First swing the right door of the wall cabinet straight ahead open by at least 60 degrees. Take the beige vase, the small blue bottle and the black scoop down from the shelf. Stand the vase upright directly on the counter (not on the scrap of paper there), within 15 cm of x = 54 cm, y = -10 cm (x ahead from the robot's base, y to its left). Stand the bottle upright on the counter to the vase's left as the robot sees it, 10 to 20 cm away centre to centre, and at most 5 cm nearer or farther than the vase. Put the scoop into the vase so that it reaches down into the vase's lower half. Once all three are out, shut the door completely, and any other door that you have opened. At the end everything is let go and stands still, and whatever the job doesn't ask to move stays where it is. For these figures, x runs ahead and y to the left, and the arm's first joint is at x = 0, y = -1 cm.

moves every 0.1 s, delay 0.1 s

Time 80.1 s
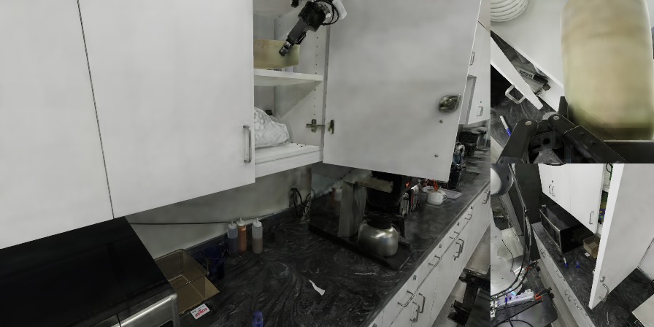C513 R530456461438577515523500597078e609423339

R499500503
R499500503
R499500503
R499501503
R499501503
R499501502
R499501502
hold
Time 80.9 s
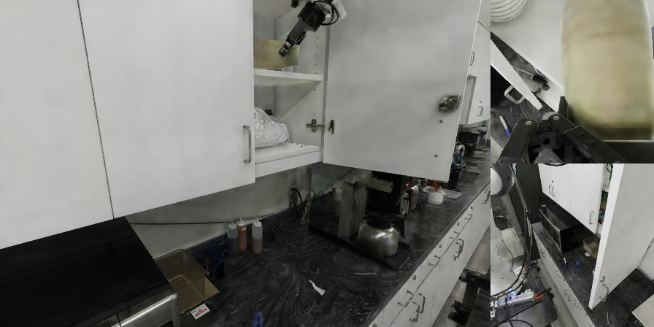C513 R530456461438577515523500597078e609423339

hold
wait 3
R510498495
R520496491
R532494483
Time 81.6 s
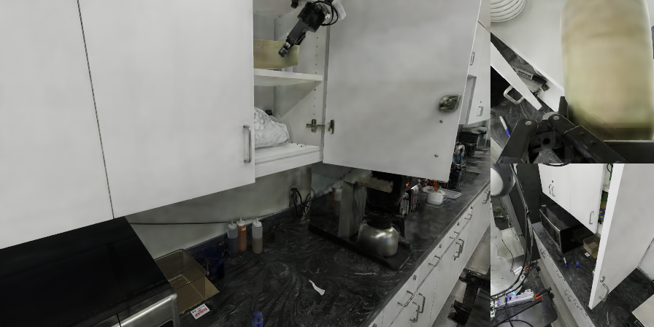C513 R530456462438577514523500597078e609423339

R541493474
R537494471
R537496464
R537499460501497501490
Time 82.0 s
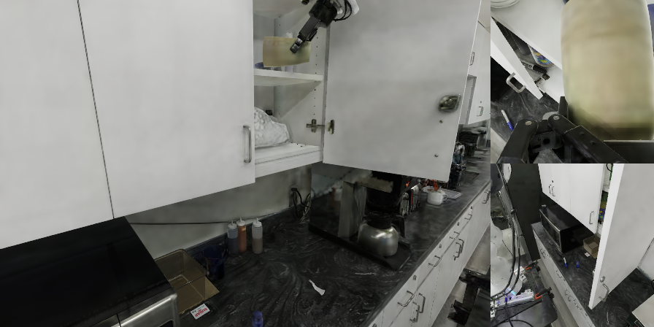C513 R540454459439578515524501597078e612420335

R536501460501497502490
R538505458501498502490
R539508457
R537511457
